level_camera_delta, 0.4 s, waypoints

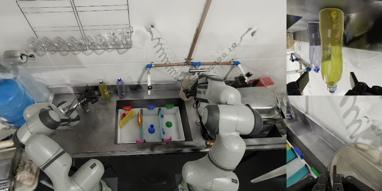R 326 1081 782, -47 65 60, 70 -14 70, 8. L -363 1110 804, 73 0 68, -68 1 73, 86. Camera 1250, 0 83 56, 100 0 0

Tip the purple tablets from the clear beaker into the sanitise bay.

R506504508500500500492 L500500500
